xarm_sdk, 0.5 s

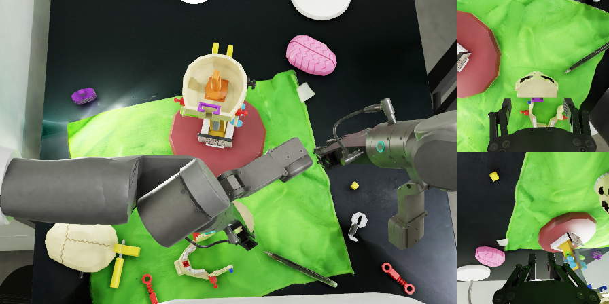R 347 -134 135, 29 35 -89, -48 86 18, 16. L 256 5 112, 13 -22 -97, -87 -49 -1, 72. Camera 105 19 891, 30 -1 -95, -3 -100 0
right.set_servo_cartesian([346.9, -134.3, 135.4, 168.7, 24.6, -155.3])
right.set_gripper_position(190)
left.set_servo_cartesian([255.5, 4.7, 112.0, -179.4, -14.9, -60.9])
left.set_gripper_position(842)

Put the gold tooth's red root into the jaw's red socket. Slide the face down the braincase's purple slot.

right.set_servo_cartesian([338.6, -153.5, 117.4, 170.5, 25.9, -150.3])
right.set_gripper_position(188)
left.set_servo_cartesian([255.5, 3.7, 112.4, -179.4, -15.0, -61.0])
left.set_gripper_position(847)
